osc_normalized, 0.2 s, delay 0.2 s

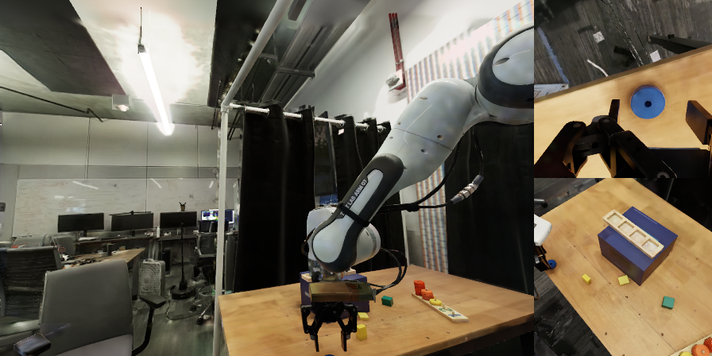R 416 148 42, 0 2 -100, 43 90 2, 60. Camera -67 520 395, 90 -41 14, -41 -91 -4

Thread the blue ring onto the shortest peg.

[0.000, 0.001, -0.002, 0.000, 0.000, 0.000, -0.45]
